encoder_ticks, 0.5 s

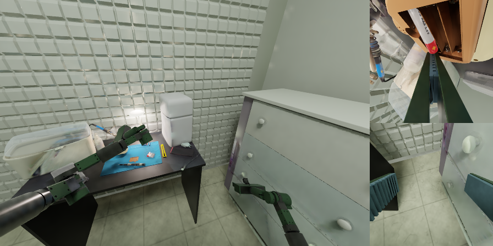R joints 108 -79 -87 -82 16 54 -5, 678 -389 -225, 73 3 -69, 0 -100 -4, 86. L joints -145 -82 146 -67 8 120 46, 745 465 66, 20 81 -56, -90 -8 -43, 0. Torso joints 505. Base. Camera 131 5 539, 89 -1 -46, -1 -100 0
3273,1150,1060,1119,2229,2658,1988,86,400,1116,3713,1291,2140,3412,2576,0,505,0,0,2048

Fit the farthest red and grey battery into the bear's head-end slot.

3273,1150,1060,1119,2229,2658,1988,86,405,1081,3713,1357,2210,3417,2639,0,505,0,0,2048
